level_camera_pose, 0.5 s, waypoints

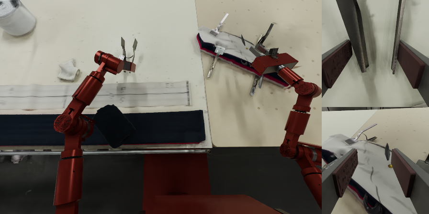R 502 573 504, -21 32 92, 98 5 21, 41. L -208 698 468, 9 89 45, 98 1 -20, 53. Camera 716, 0 95 30, 100 0 0
R625643376479532592598505521041 L448674367509589545598501480053

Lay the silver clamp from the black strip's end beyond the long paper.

R625643376479532592598504520042 L448675367508589544598501479018
